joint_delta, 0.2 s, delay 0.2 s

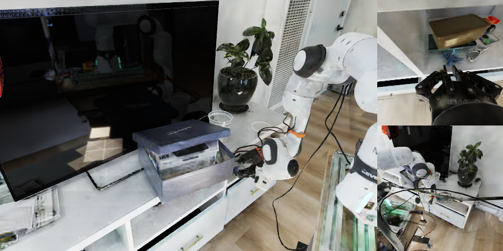R joints -56 83 12 -100 159 131 -14, 434 -296 -167, 71 -30 -63, -41 -91 -3, 24. Camera 179 699 707, 42 -75 -52, -86 -51 3

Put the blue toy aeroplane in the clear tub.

R475497518491518491457501
